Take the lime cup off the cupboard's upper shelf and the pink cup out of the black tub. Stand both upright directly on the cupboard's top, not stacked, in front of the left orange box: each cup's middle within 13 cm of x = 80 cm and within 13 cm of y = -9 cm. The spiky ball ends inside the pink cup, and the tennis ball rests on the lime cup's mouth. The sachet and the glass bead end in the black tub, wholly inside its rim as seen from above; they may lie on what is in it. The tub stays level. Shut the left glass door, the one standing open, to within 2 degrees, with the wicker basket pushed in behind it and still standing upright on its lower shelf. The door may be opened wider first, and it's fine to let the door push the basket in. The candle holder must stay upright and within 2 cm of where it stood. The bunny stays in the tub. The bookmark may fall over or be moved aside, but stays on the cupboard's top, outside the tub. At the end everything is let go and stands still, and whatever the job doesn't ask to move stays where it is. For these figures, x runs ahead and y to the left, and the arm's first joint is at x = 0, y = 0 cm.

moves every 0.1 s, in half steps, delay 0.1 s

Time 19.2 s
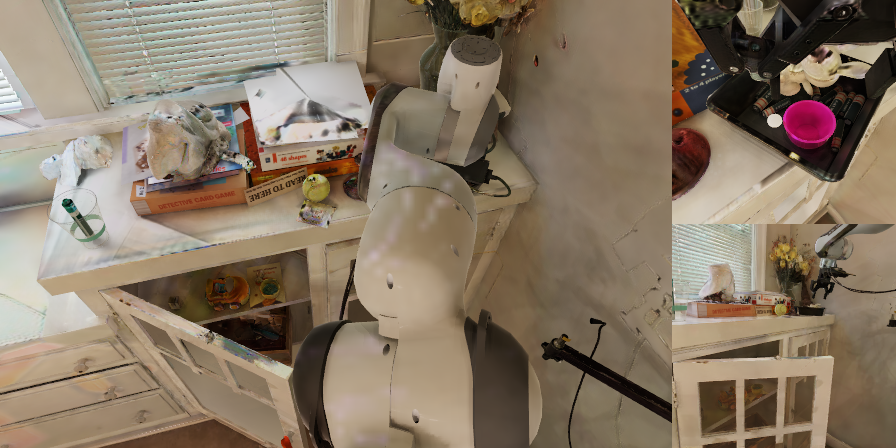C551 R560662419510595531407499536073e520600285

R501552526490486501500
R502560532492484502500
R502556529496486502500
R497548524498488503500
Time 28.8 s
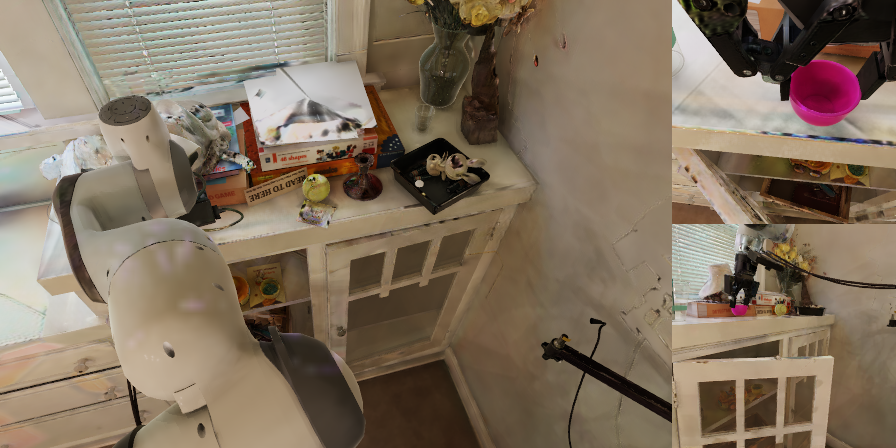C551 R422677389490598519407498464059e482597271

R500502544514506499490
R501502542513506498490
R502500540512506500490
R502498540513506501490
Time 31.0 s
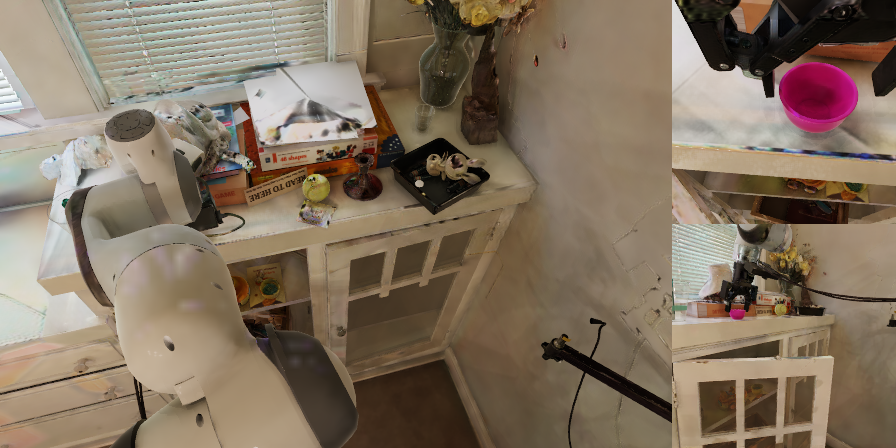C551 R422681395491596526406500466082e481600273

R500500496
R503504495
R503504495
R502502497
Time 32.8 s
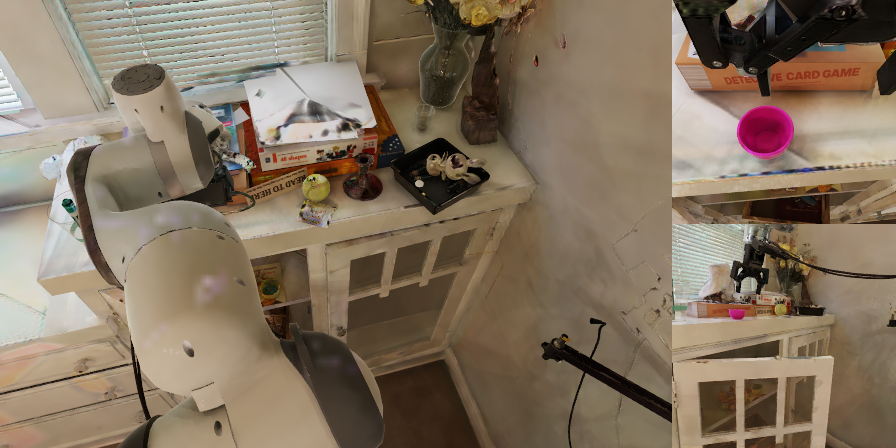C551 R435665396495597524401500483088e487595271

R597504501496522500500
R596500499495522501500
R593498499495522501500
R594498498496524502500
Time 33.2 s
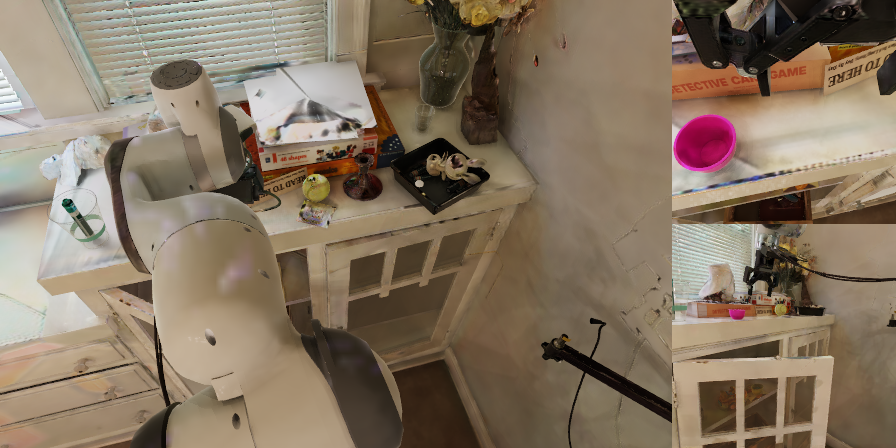C551 R450666400499597523400501494088e490594272

R593498499495524504500
R590500497495522504500
R589500499495522504500
R589500499494524506500
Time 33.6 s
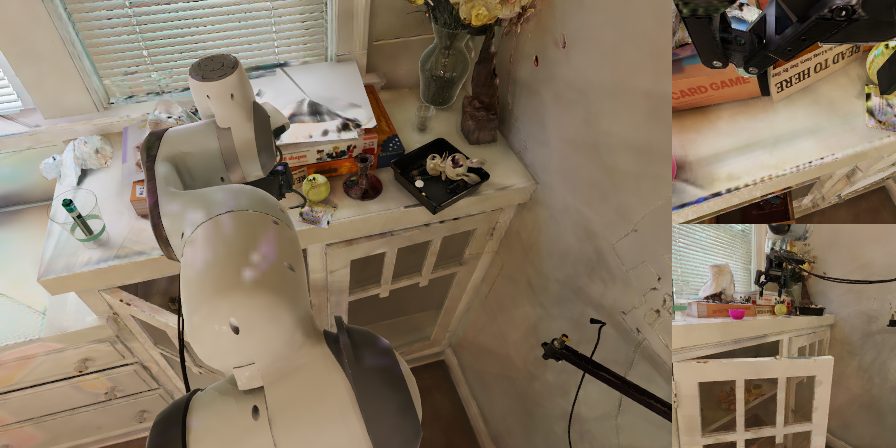C551 R467667403503598521400502507088e494593274

R584498499494522506500
R574498500496522507500
R561498499496518507500
R547498500498516508500
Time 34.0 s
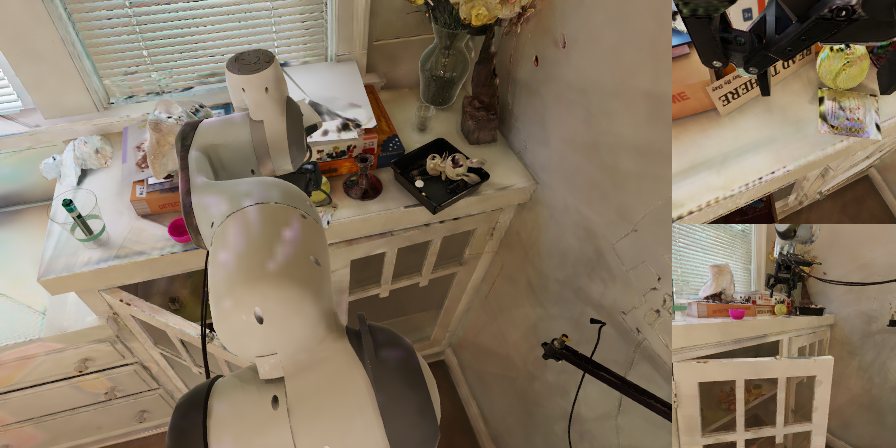C551 R480667405506598519402503518088e497593275

R534498497498512508500
R526498499498510508500
R515498497498508508500
R511498497499508506500
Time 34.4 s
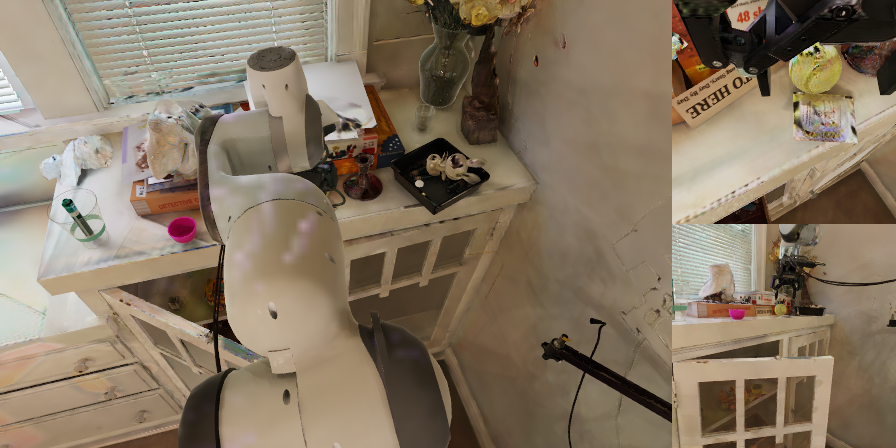C551 R487667405507598518403503523088e499593276

R509498501499506506500
R509498501499506506500
R511498502499506506500
R512498503500506507500
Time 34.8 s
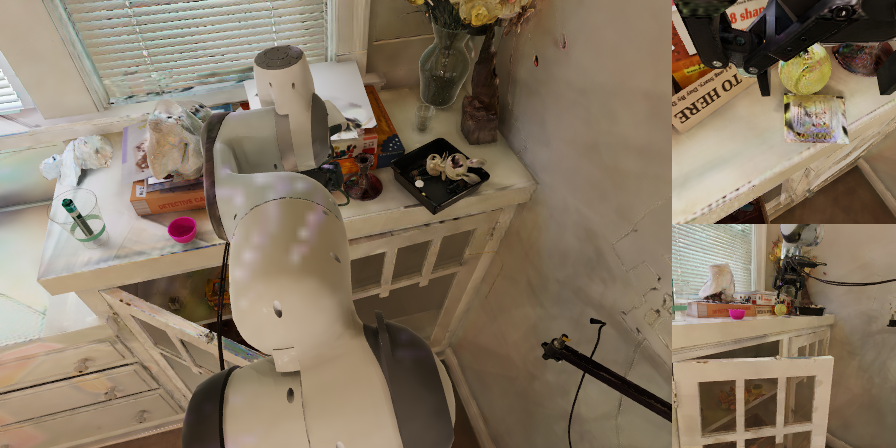C551 R489667405507598517403503526088e499593276

R509500505500506507500
R502500504500504507500
R496500502500502507500
R495500501499502506500
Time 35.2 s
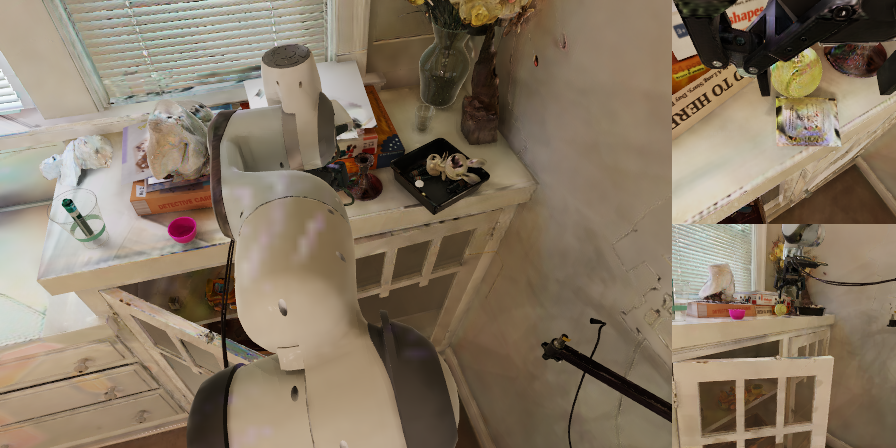C551 R491667406507598517404502527088e500593276

R493500500
R492500502
R495500504
hold
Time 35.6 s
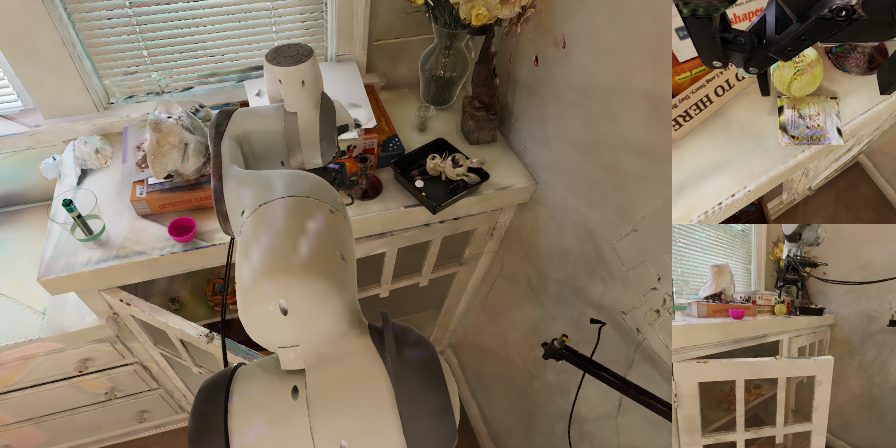C551 R490667406505598517404500529088e500593276

hold
hold
hold
hold
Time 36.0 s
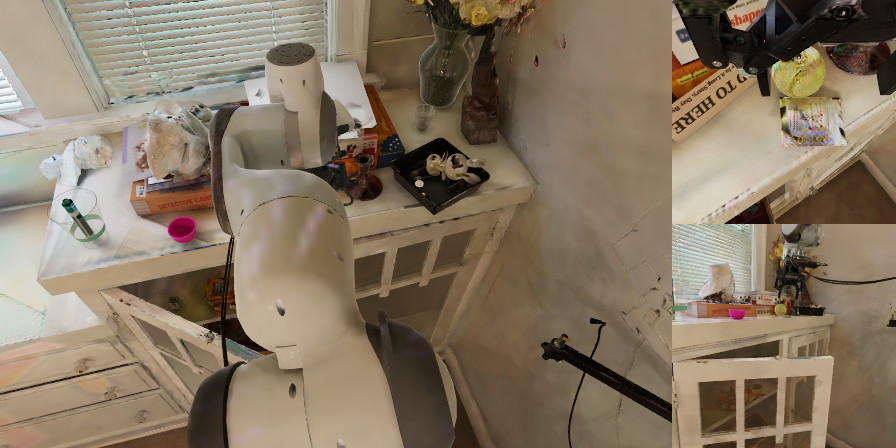C551 R490667406505598517404500529088e500594277

hold
hold
hold
hold
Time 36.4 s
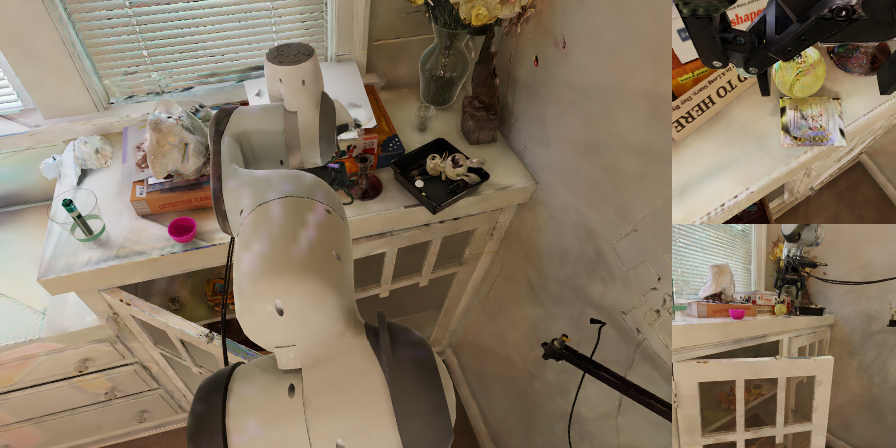C551 R490667406505598517404500528088e500594277

hold
R501522503
R501542505
R503568511
R505586519
R505580519504502500500
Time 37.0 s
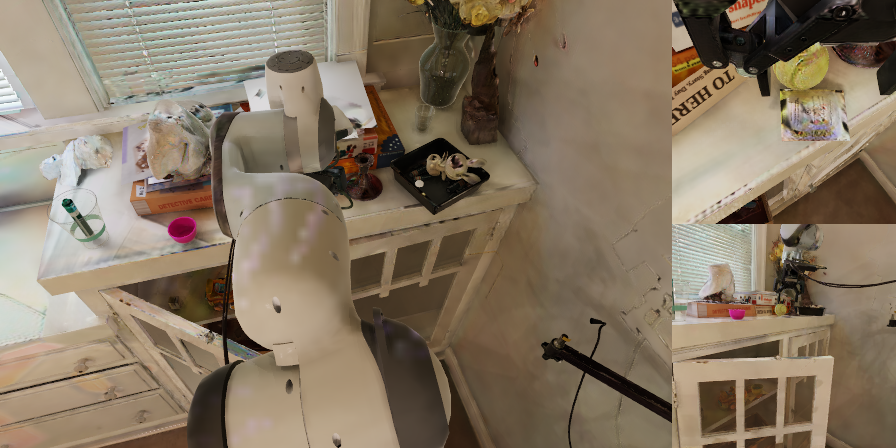C551 R490674407505599515404501528088e499596278

R504570516
R503554511
R500544507
R500538504
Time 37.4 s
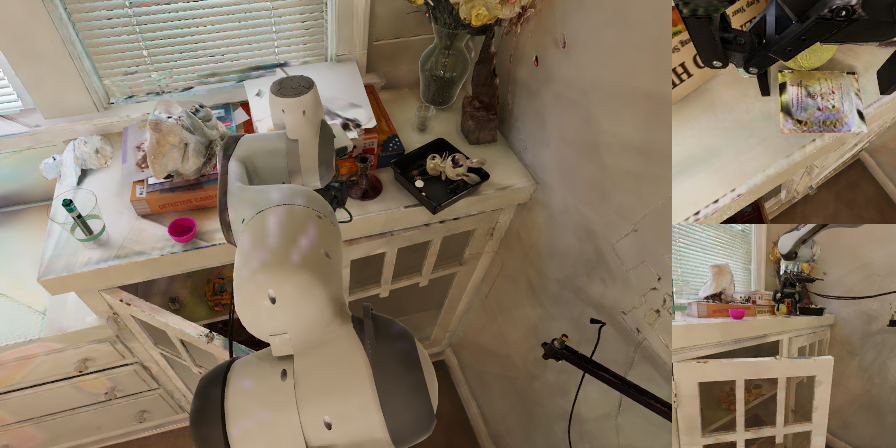C551 R491683408507599515404502529088e498599281

R499536502
R497526501
R497518501
R495510501
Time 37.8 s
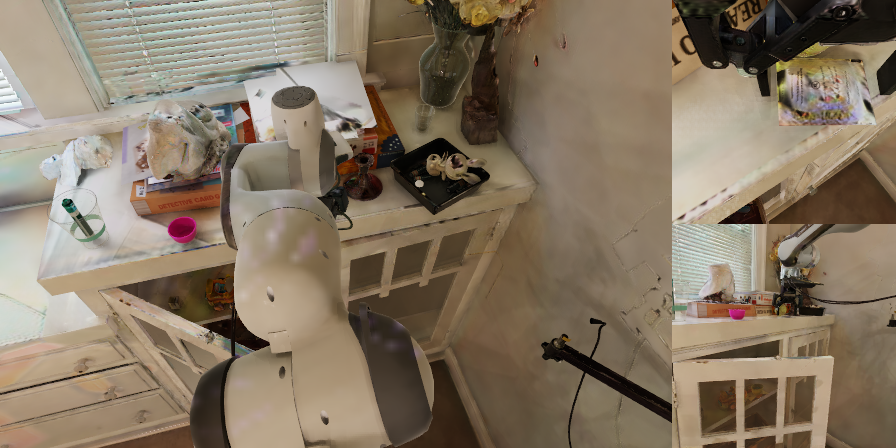C551 R491687409507599515404502529088e497600281

R495504501
R495504501
R495504501
R496504500502500504460
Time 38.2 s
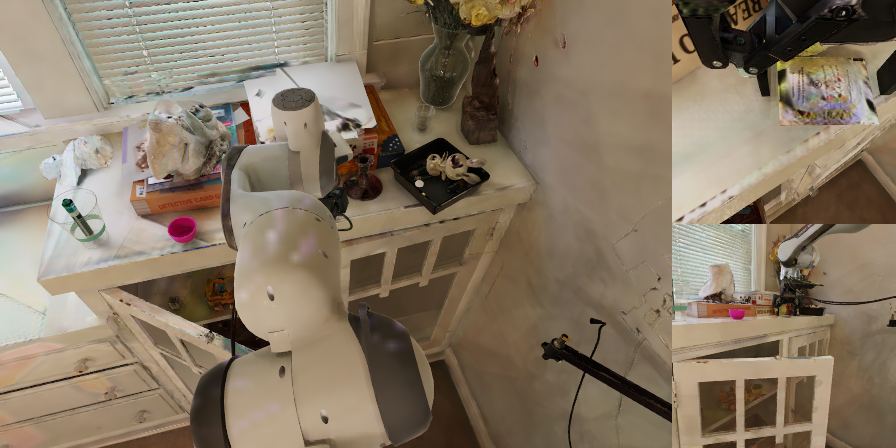C551 R491688409506598517404501529088e497600281

R498502496501500503460
R500498493501500503460
R503504490497500501460
R502504492498500499460
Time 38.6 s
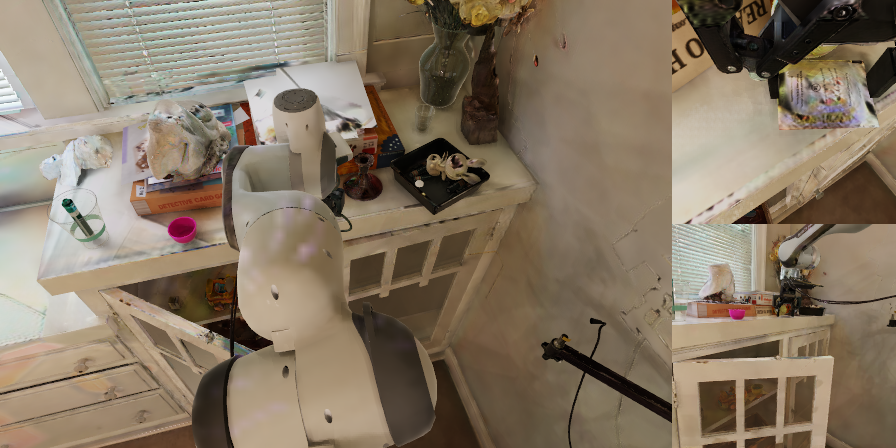C551 R490688410505598518404500529075e498600281

R502506492498500499460
R501506494
R501506494
R501506494
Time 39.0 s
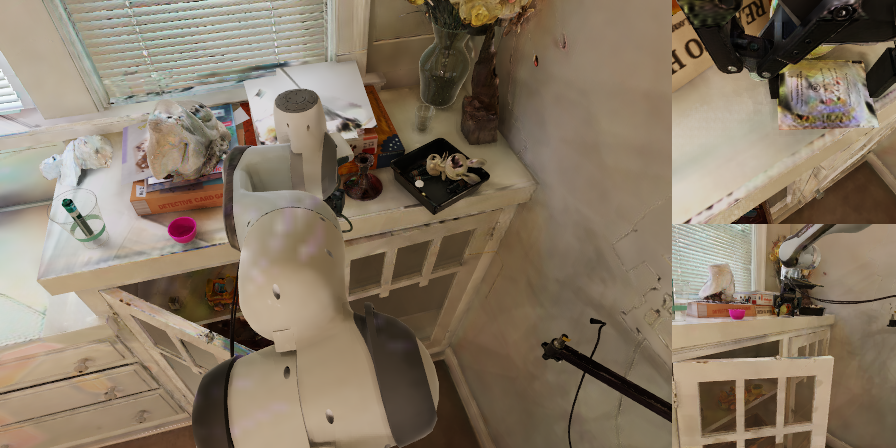C551 R491687409505598518404499529074e498599281

R501506494
R501504479
R501504463
R502500450
R501498440
R502474445
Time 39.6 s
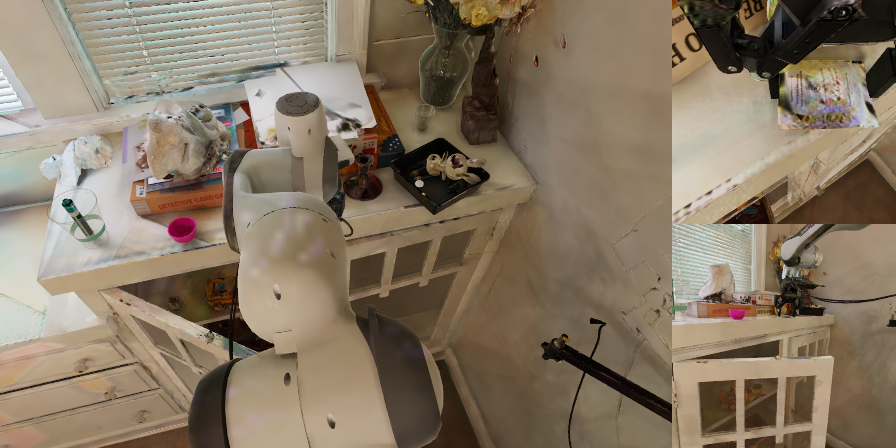C551 R490687406504598518404498529074e498597279

R504452454
R506420466
R509394477
R511394481
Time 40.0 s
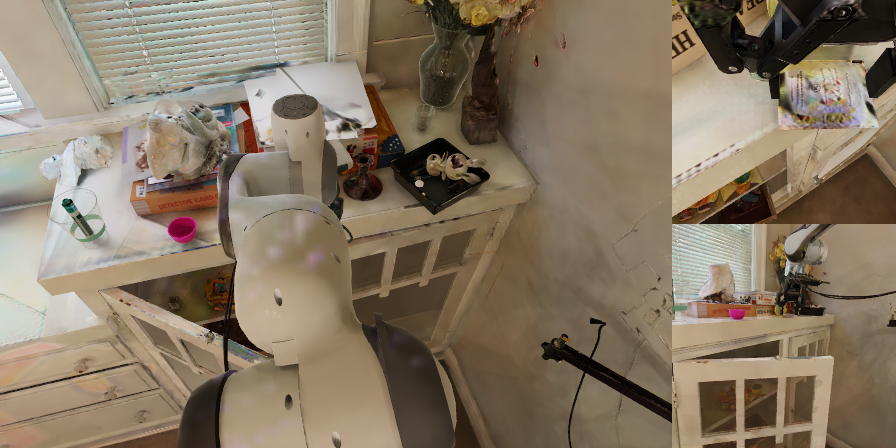C551 R489682400503599517404498527074e500590273

R514404485500504496490
R514434492500504493490
R514460496500506493490
R513478501500506493490
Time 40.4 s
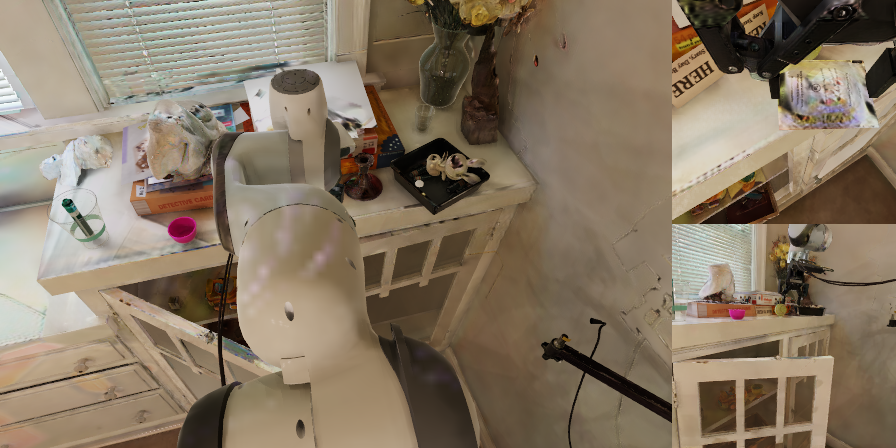C551 R489672398501599517404497527074e501587270

R512484503501506491490
R511484504501506491490
R511482504501506491490
R509484505501504494490
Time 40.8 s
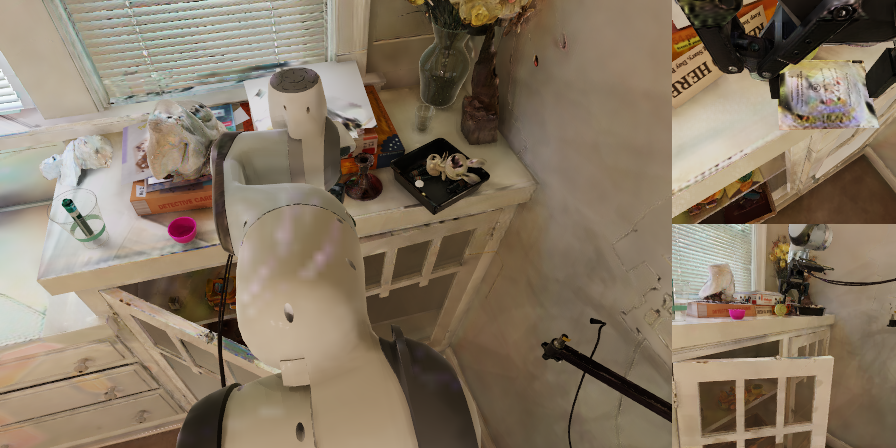C551 R490671397503599517404498528074e501586270

R506486506
R503490506
R501494505
R500498504
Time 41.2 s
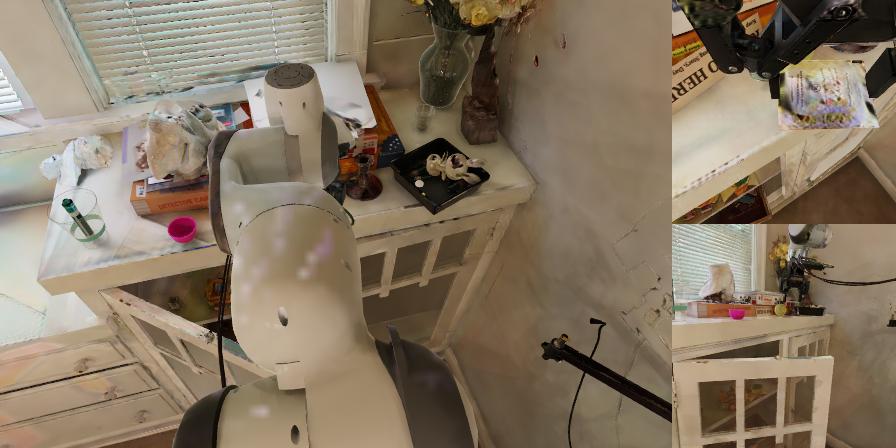C551 R491669398505598517404500529074e501586269

hold
R499504502
R501504503
R501504503
R501504503
R501504503
hold
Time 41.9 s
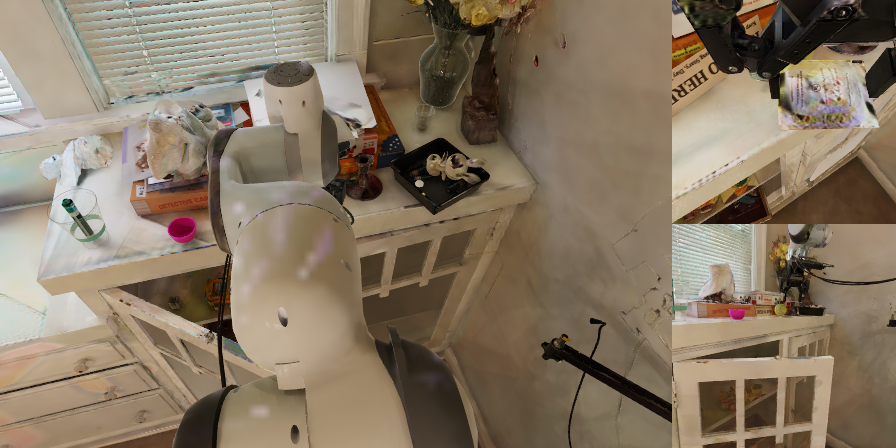C551 R491669398505598517404500529074e501586269

hold
hold
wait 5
R514488515500494500490
R528474531501488498490
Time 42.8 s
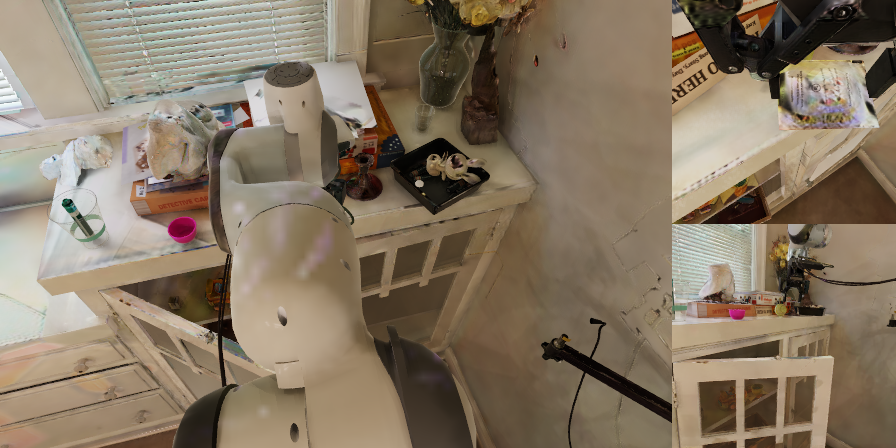C551 R491669398506598517404500529074e501587270

R546462544503482499490
R558458551503476499490
R559458553503474499490
R561466550502470501490
